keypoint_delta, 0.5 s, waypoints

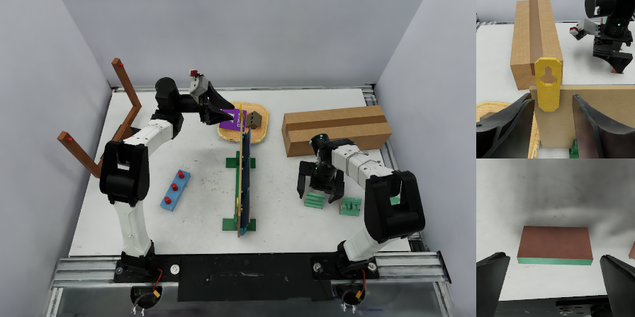R 247 922 392, 0 100 2, 98 0 -20, 89. L -42 710 595, 100 -1 -2, -2 1 -100, 40. Camera 959, -2 86 51, 100 2 0

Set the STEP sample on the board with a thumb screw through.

R499519500497502495505500494 L500500500500501495500500504
